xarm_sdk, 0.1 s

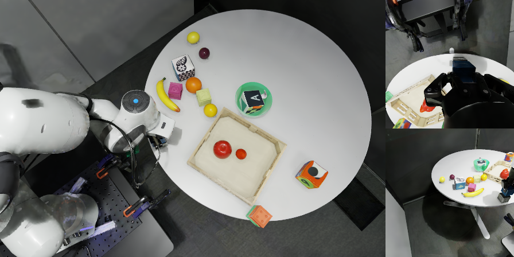R 388 47 105, 0 0 -100, 25 97 0, 45. Camera 340 -255 1063, 18 24 -95, 78 -63 -1
arm.set_servo_cartesian([388.0, 47.2, 105.4, -179.9, -0.2, 165.7])
arm.set_gripper_position(434)

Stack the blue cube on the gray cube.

arm.set_servo_cartesian([390.1, 47.2, 92.4, -180.2, 0.2, 166.0])
arm.set_gripper_position(42)
